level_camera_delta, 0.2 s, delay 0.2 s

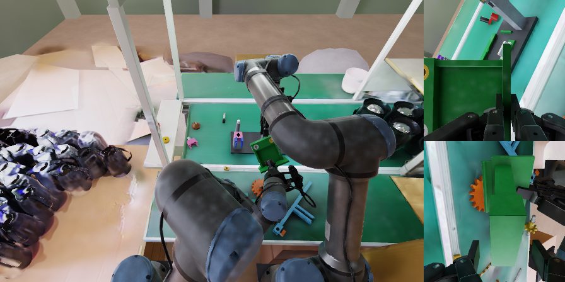R 221 682 620, -9 76 -64, -4 -65 -76, 58. L 259 760 502, 27 51 82, 42 70 -57, 10. Camera 914, -1 76 65, 100 1 0

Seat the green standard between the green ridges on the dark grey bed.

R500508491500500500499 L500500500500500500490
